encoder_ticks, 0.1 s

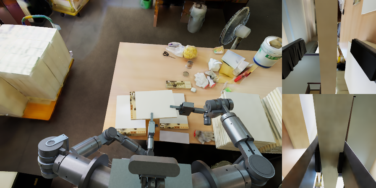R joints -18 81 -94 -64 -77 87 99, 538 -178 214, 7 100 0, 0 0 100, 14. L joints 39 104 38 -60 12 108 -32, 445 -15 213, 100 0 0, 0 0 -100, 63. Camera -85 42 1425, 52 3 -85, 7 -100 1
1843,2968,982,1316,1175,3036,3172,14,2495,3234,2475,1370,2181,3279,1681,63

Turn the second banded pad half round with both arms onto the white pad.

1843,2967,981,1317,1174,3036,3172,0,2496,3249,2472,1410,2170,3259,1676,47
